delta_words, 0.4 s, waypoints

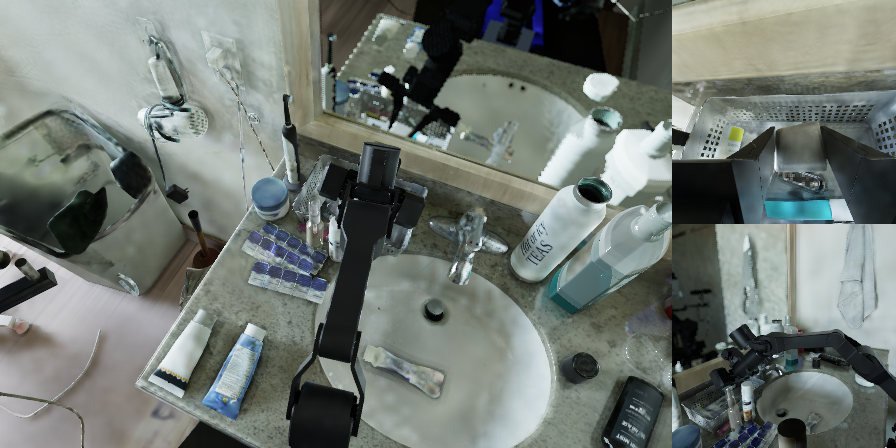R 69 680 492, 9 67 74, 94 20 -29, 37. Camera 755, 0 86 52, 100 0 0

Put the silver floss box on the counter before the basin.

R right 30 up 72 near 58 tipaway 3 cw 4 tipleft 1 close 5
